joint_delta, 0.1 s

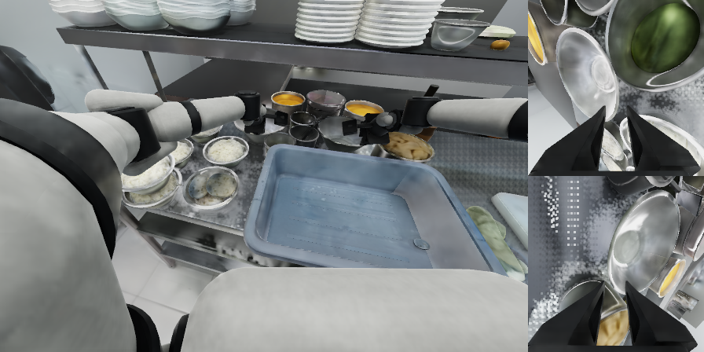R joints -71 52 -75 -81 2 19 -35, 627 -298 122, 53 -1 -85, 85 -1 53, 31. L joints -64 23 -62 -76 -13 37 -44, 685 85 123, 56 -5 -83, -83 6 -56, 32. Torso joints 630. Base. Camera 64 60 506, 70 0 -72, 1 -100 1

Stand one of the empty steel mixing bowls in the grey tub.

R507487501506497500500501 L500500500500500500500501
